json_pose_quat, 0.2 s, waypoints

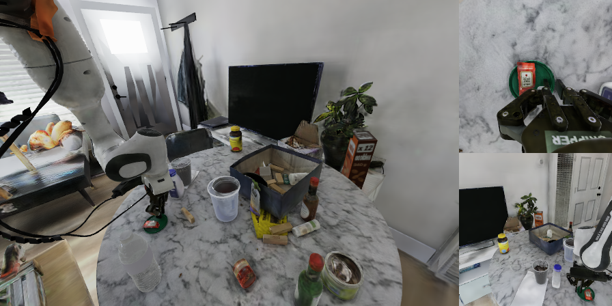R 404 193 17, -11 14 -98, 85 53 -2, 20. Camera 227 -353 524, 66 58 -47, 63 -77 -7
{"arm": {"position": [0.404, 0.193, 0.017], "rotation": [0.082, -0.485, -0.870, -0.032], "gripper": 0.020}}

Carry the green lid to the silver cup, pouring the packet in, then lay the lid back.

{"arm": {"position": [0.406, 0.193, 0.010], "rotation": [0.078, -0.484, -0.871, -0.043]}}
